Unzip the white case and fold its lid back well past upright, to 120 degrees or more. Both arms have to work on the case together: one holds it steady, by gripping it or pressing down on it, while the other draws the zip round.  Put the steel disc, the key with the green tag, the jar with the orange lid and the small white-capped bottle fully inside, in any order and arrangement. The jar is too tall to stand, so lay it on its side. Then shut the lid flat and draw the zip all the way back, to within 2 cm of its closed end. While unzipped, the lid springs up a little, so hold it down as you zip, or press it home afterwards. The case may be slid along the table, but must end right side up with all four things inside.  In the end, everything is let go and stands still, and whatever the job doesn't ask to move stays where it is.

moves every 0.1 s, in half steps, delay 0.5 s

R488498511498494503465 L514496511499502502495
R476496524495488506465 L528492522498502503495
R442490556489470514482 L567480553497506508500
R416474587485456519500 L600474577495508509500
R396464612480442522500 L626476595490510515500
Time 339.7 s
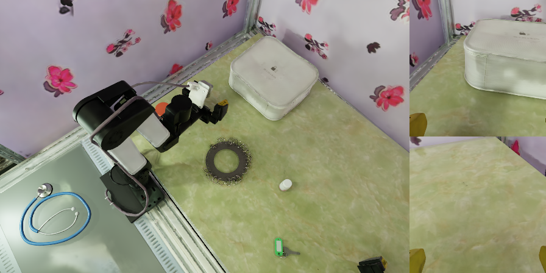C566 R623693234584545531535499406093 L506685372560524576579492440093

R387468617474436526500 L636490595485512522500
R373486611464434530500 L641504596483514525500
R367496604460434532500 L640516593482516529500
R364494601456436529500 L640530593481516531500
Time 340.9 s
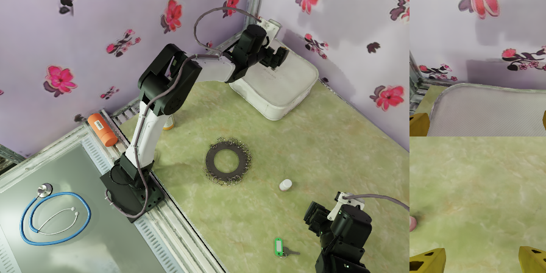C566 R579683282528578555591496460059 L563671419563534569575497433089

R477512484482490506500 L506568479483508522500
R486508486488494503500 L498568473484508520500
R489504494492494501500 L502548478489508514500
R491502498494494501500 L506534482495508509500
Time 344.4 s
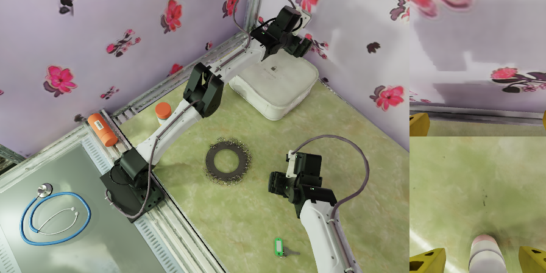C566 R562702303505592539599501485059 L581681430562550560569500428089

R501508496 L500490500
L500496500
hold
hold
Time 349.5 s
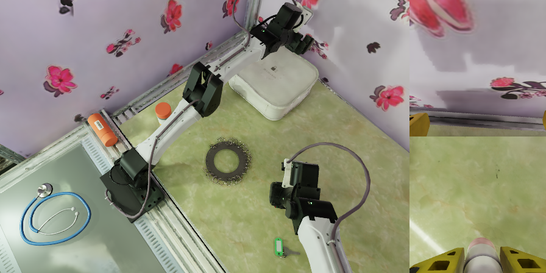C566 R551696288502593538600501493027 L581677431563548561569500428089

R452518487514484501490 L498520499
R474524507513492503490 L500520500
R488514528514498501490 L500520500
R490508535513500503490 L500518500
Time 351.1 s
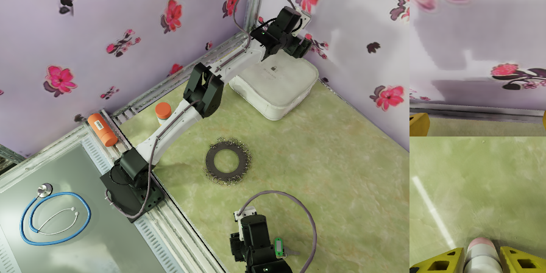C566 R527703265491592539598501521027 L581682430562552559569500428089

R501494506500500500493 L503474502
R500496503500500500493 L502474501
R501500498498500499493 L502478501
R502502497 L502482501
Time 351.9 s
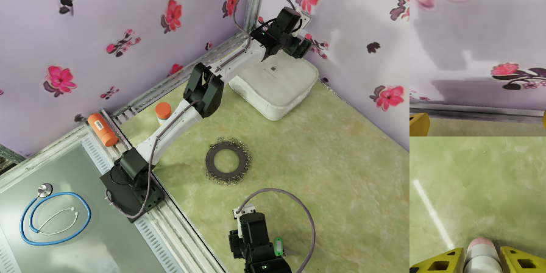C566 R526703266491591541598501520028 L581682430562551559569500428089

R501502496
R501502496
hold
hold
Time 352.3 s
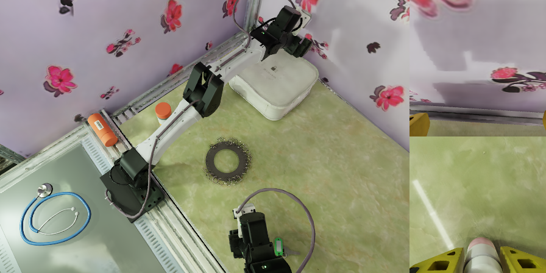C566 R526702266491591541598501520028 L581680430562550560569500428089

hold
L498506499
L498508499
L498510499
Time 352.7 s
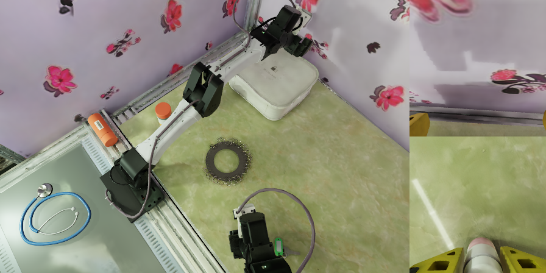C566 R527703266491591540598501520028 L581680430563550560569500428089

R500498500500500500517 L486508489498500503500
R500498500500500500517 L472504478496500505500
R500500500500500500512 L436490452495500506500
L417456437500500500500
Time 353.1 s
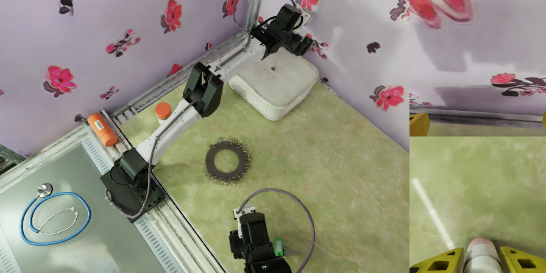C566 R527703266491591540598501520028 L581679430563549560569500428089

R500488500 L395440420503502500500
R501476498 L387432418504502498500
R500444500 L378444416502502501500
R496412502 L373464415498502506500
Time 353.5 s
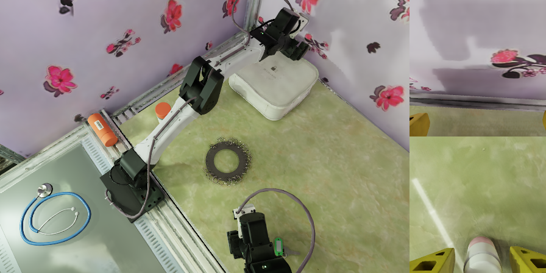C566 R527703266491591540598501520043 L576684425559557557569500428089

R475414551499508502500 L370482410494502511500
R453436595493514502500 L369492404490504513500
R438478627486522502500 L367500397488504516500
R437514628477530500500 L361506392482502519500
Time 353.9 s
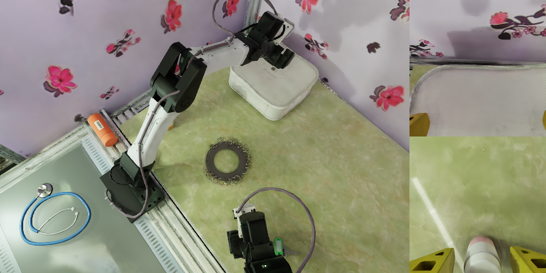C566 R527701266492592538598501520044 L556674409557560556570500429089

R441520622476534499500 L356516386478502521500
R443510626481538498500 L354524382476500524500
R448504617482538496500 L352532378472498526500
R454510604481536495500 L352536375469498526500
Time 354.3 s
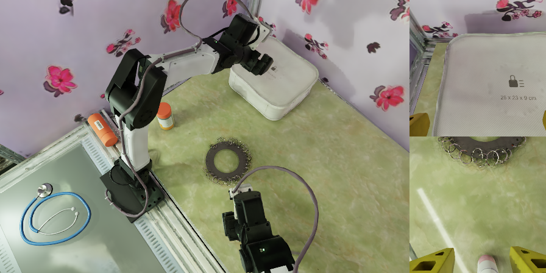C566 R519687283491591542599502517044 L535665395555561557571501430089

R472520562479530494500 L350538373466494527500
R490528523478524493500 L347542371463492527500
R508532481473516492500 L356544373462490526500
R514528470478510493500 L363550376459488526500
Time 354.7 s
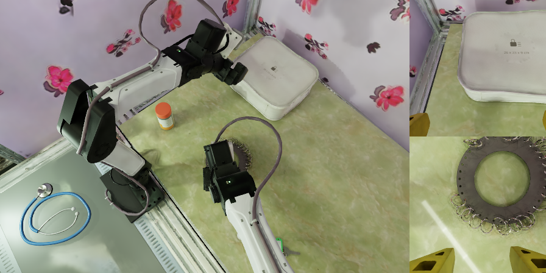C566 R507687310496592538600503502044 L513657379551565557573502432089

R515528466481506492500 L397556398460492525500
R511526473485504493500 L428560417463494521500
R508522483491504495500 L462556445468500518500
R506520487492504497500 L481548462473504514500
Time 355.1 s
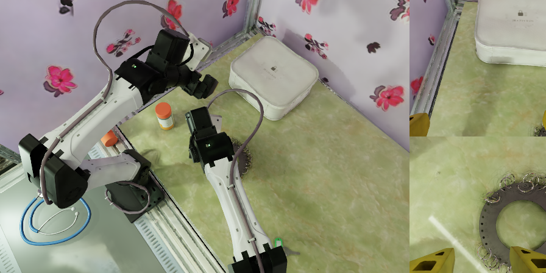C566 R501686324500593537600504491044 L490652364544569558578502438089

R503518490494502498500 L489540476478504511500
R502512494 L494536482481504508500
R500506497 L494532485484504508500
L496532486484504508500
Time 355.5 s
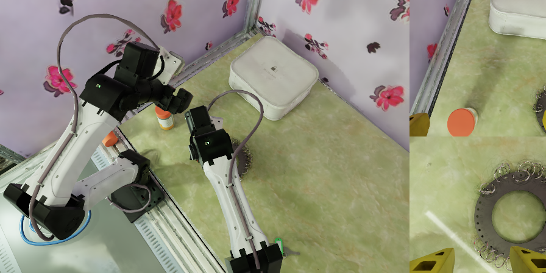C566 R502687321502595532599502489044 L476653352537575555582502443089

L497530488485504506500
L499524492488502506500
L499516494493502502500
L498510496
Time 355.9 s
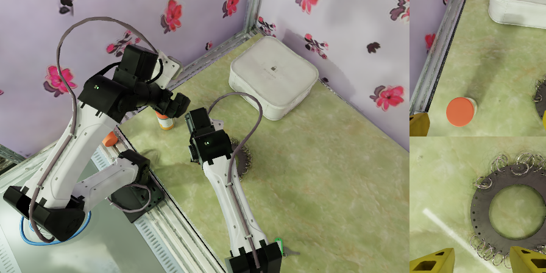C566 R503689320503596529599500488044 L475654351535577553582501443089

L500504497
hold
hold
hold
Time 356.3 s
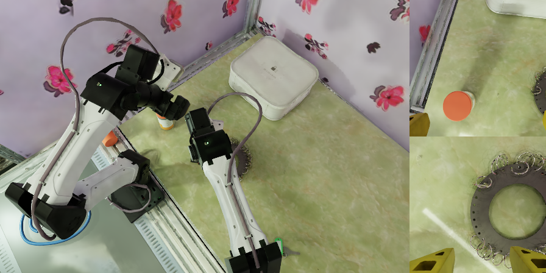C566 R503689320503596529599500488044 L475657350534581547581500442089

R500510503500500500506
R501522506500498500506
R500550513500496500500
R499568524504492501500
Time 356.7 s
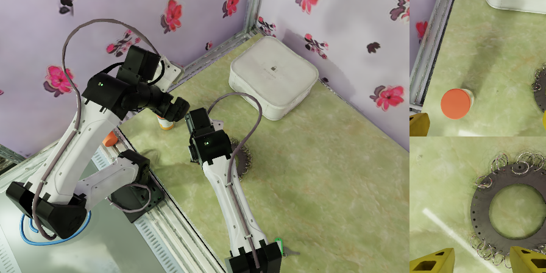C566 R503689320503596529599500488044 L475658349534582546581500441089

R497570536509492502500
R498566542512490504500
R495550545513492506500
R499552537511494506500
R498540532509494505500
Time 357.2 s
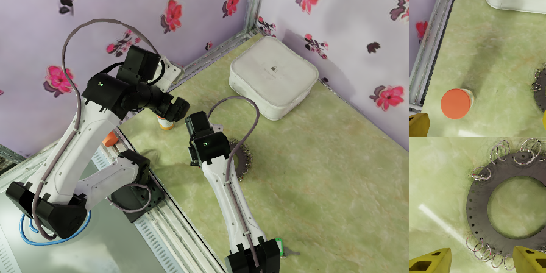C566 R503697318505597524599498488049 L475658349534582546581500441089

R501534524508496503500
R500522523505496504500
R502516520505496504500
R504510518505496504500
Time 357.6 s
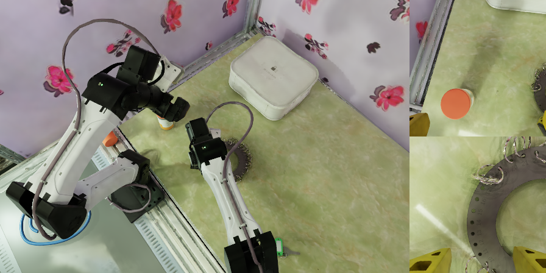C566 R502706320504596527600498491049 L475658349534582546581500441089

R501508518505496504500
R501508518505496504500
R501508518505498504500
R502508520505498504500
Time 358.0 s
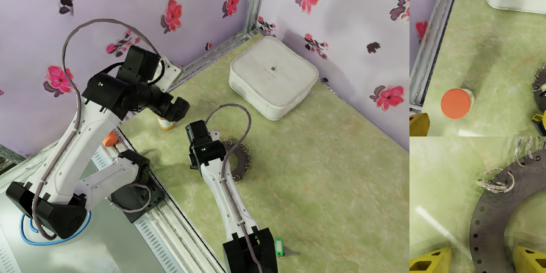C566 R502709321504596527600498492049 L475658349534582546581500441089

R504508518505498504500
R504508518505498504495
R501508518505498504495
R503508515503498502494
R504508511502498504494
R504508508500498503494
R505508504499500502494
R503508500498500499494
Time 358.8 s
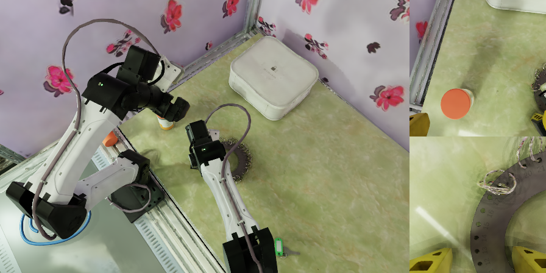C566 R502709322503596528600499493045 L475658349534582546581500441089

R502506497498500499494
R499508494498500499494
R499508494497500500494
R498508493497500500494
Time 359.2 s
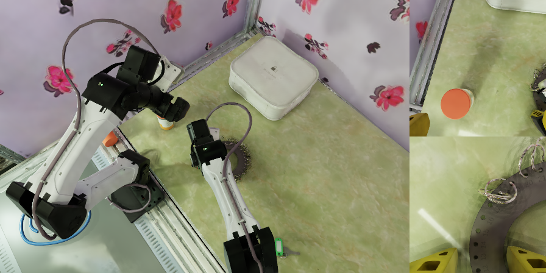C566 R502709324501595530600501494037 L475658349534582546581500441089

R499508492496500499494
R499508492496500499495
R498508493496500499495
R499506492496500499507
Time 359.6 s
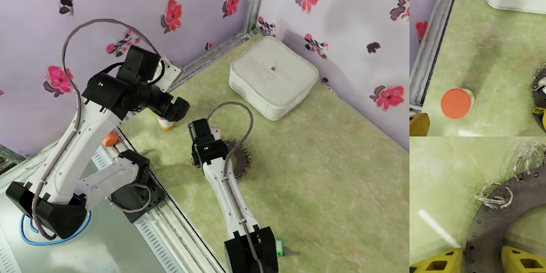C566 R502709324502595531600501493028 L475658349534582546581500441089

R499506492
R499508492
R499506492
R499506492
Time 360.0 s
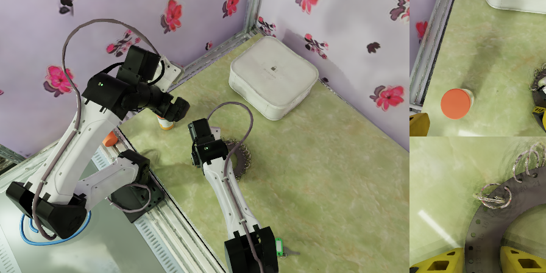C566 R502709324502595531600501493028 L475658349534582546581500441089

R499506492
R499506492
R499506492
R499506492
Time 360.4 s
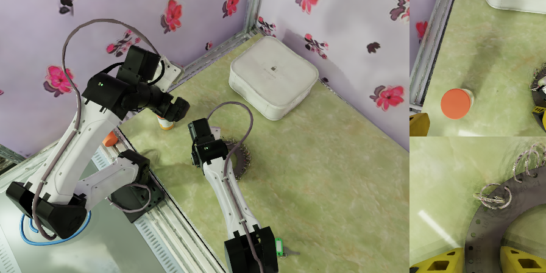C566 R502709324502595531600501493028 L475658349534582546581500441089

R499500492
R499492492
R500470490
R500448490
R523428462497502500500
R545410434500504500500
R570400405503508500500
R584388401509510502500
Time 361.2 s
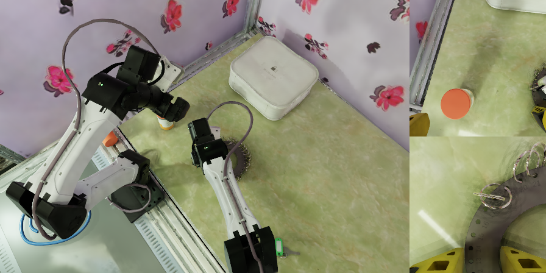C566 R502709325502595531600500493028 L475658349534582546581500441089

R585380419522512505500
R580374431529512508500
R575376434531512506500
R576388430529512505500
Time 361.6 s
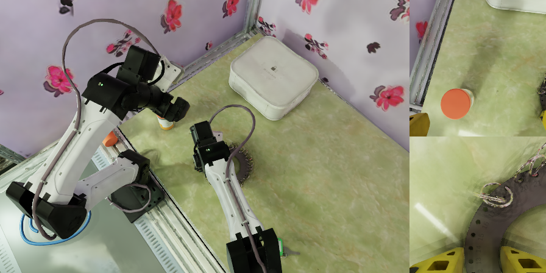C566 R508708312505598520600497492028 L475658349534582546581500441089

R578406421526514503500
R581420414523516503500
R584430411522520502500
R585438409523522500500
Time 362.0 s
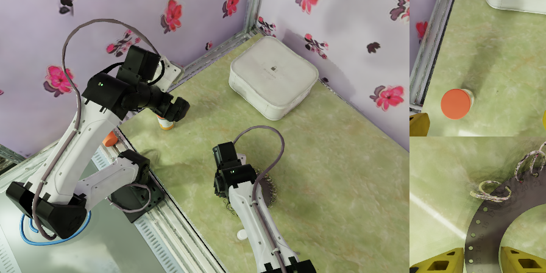C566 R523700294506598518599496484028 L475658349534582546581500441089

R585450406523524500500
R585462406521526499500
R585474406520530498500
R583484408520532498500
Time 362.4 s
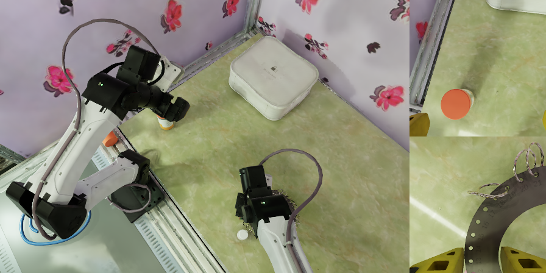C566 R537695277508598519597497475028 L475658349534582547581500441089

R583492408518536496500
R583496408518540494500
R584500411518546494500
R584504411517550491500
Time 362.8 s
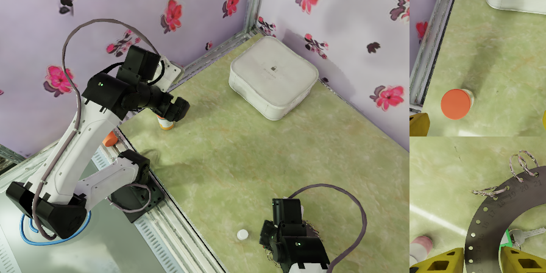C566 R552694258511598519591498459028 L475658349534582547581500441089

R574510426517546491500
R563516440516540490500
R541520474516524490500
R527522498517510488500
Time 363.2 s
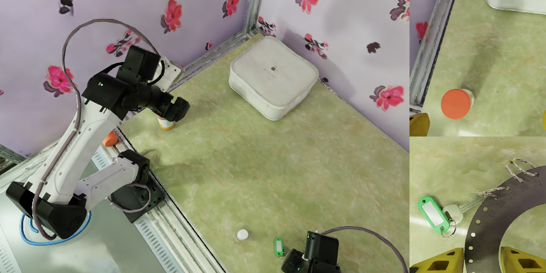C566 R566698240515598516578498438028 L475658349534582547581500441089

R518512516517500488500
R516506518514498488500
R513496516513500490500
R512490514513500490500
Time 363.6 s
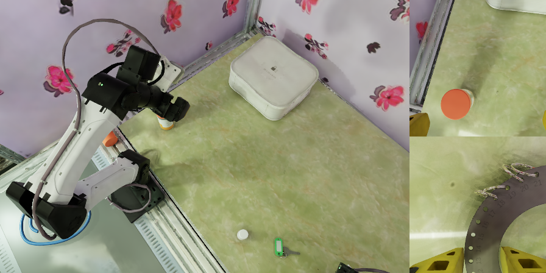C566 R575704225518598511559498420028 L475658349534582547581500441089

R510486513512500492500
R510486510509500492500
R508486509509500492500
R508486509509500492500
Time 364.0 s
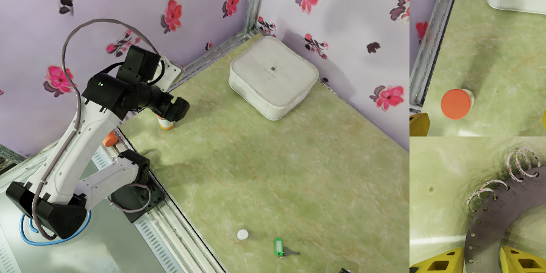C566 R576708226520597513559499419028 L475658349534582547581500441089

R507486508509500492500
R505486507508500493500
R506490505505500497500
R503496502
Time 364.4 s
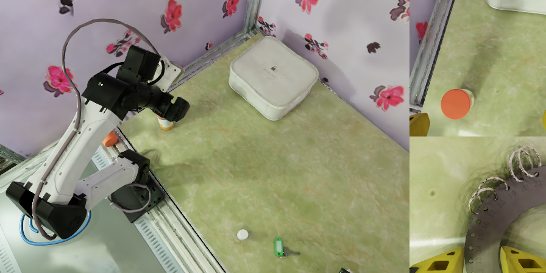C566 R576708226521597514559499419028 L475658349534582547581500441089

hold
hold
hold
hold
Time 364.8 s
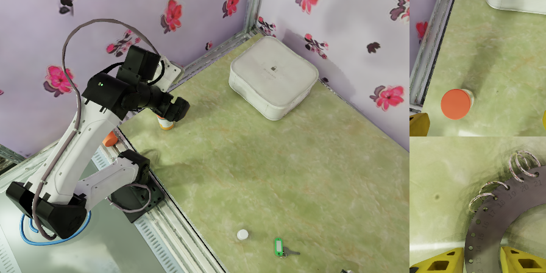C566 R577707227523596518559501419028 L475658349534582547581500441089

hold
hold
hold
hold
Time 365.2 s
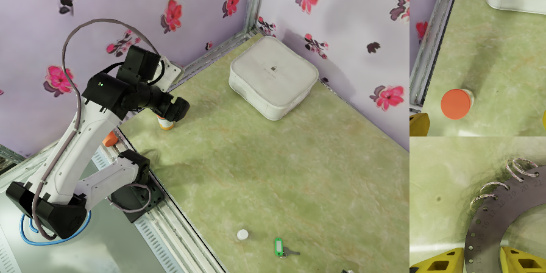C566 R577707227523596518559501419028 L475658349534582547581500441089

hold
hold
hold
hold
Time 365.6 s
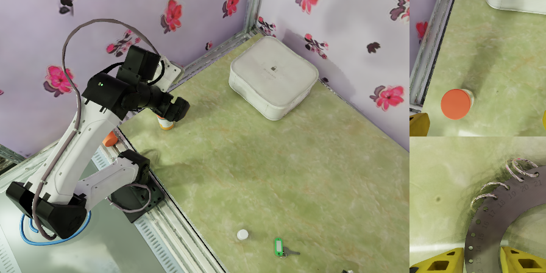C566 R577707227523596518559501419028 L475658349534582547581500441089

hold
hold
hold
hold
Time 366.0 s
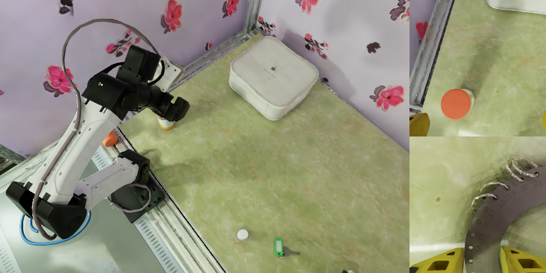C566 R577707227523596518559501419028 L475658349534582547581500441089

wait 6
R500498500500500500518 L514502511502502501500
R500498500500500500518 L528506522503506500500
R500498500500500500511 L564510551507512495500
L593518576509514495500
L623524600513516490500
L637522611517514488500
R500488500 L642514620522510485500
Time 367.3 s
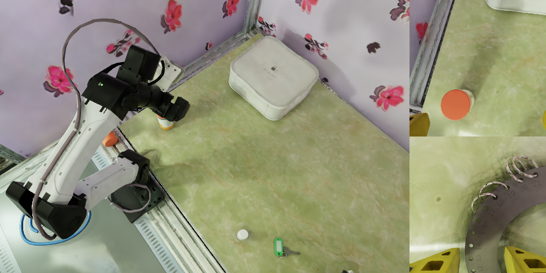C566 R577707227523596518559501419045 L477658350535581547580500440089

R500478500 L647500624526506480500
R498448499 L653484632530504475500
R495424496 L658476636531502474500
R501390496504494495500 L656480634530500475500
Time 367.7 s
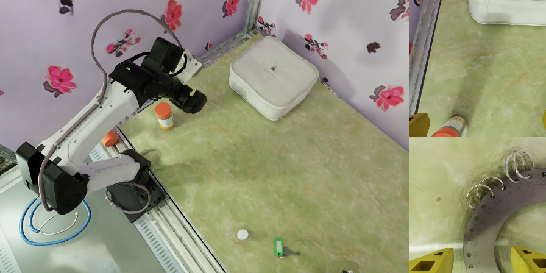C566 R577707227523596518559501419045 L493665361540582541573499432089

R506374489507490495500 L655486630527500476500
R511364486509482489500 L653490626524498476500
R514362488511476486500 L651492625523498477500
R512372492508472483500 L651496622523498477500
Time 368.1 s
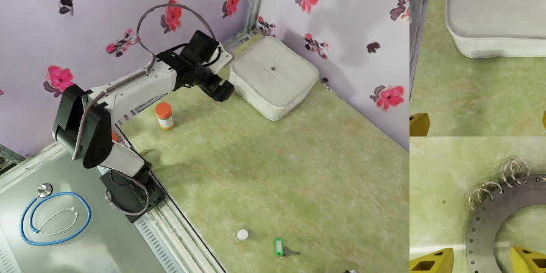C566 R578700229525594521559502420045 L515671378546577544569500428089

R511380496508470481500 L649500618520496478500
R504414498504474485500 L647506614519496479500
R498442499502478491500 L645510613516496480500
R493474499500484497500 L637512604514496483500
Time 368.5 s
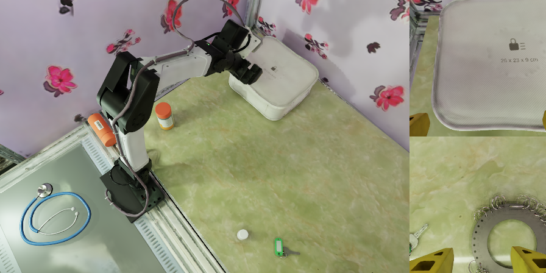C566 R584676230534588532563504422045 L538674397553568550568501426089

R492488501497488500500 L625518594511496486500
R492494501499492502500 L587528564503494492500
R493494502 L553540537
R495494503 L518552509491496508500
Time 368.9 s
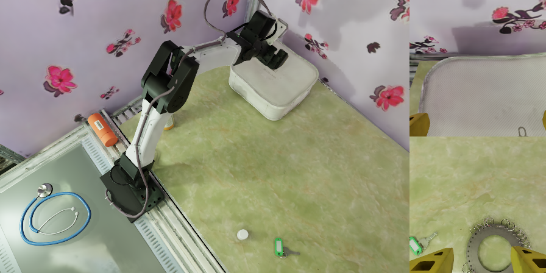C566 R587659230540582541571501429045 L562676416560558555567501426089

R498492503 L501552496488496511500
R498494503 L490560487486496514500
R499496502 L493548489488496511500
L496536492491496508500
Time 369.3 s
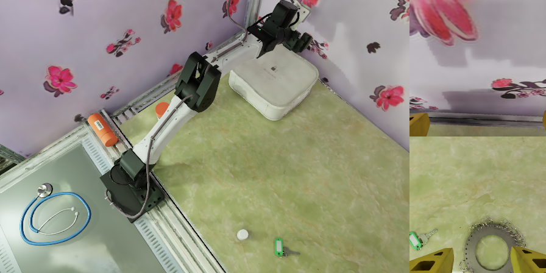C566 R586659230538583541573500432045 L581673431566544561568500427089

L501504496
L502502497
L502522497
L498540499495500506500
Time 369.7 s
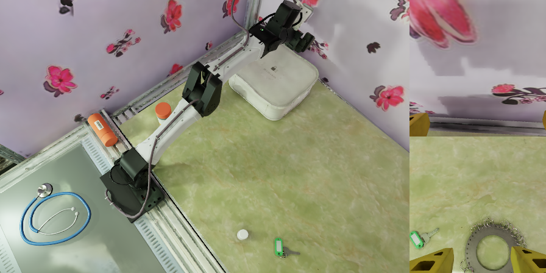C566 R586658230538582542574500433045 L581679431564549560568500427089

L497538498495500506500
L497520500
L497504500
L500488503
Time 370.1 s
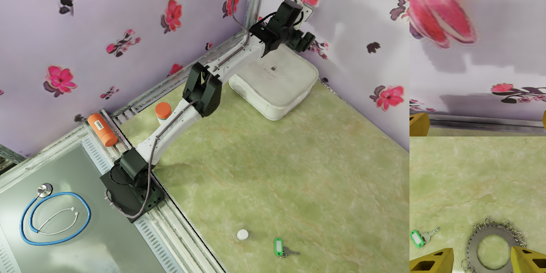C566 R586658230537583542574501433045 L581674431564547561569500428089

L500488503
L502476504504500495500
L502476504504500495500
L502476504504500495500
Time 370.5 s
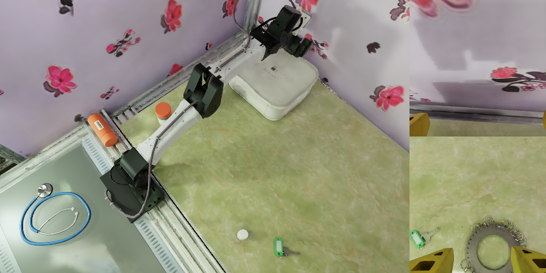C566 R586658230537583542574501433045 L581681430562551559569500428089

L502476504504500495500
L502478504504500495500
L500484503
L502490501
L502490501
L500492500
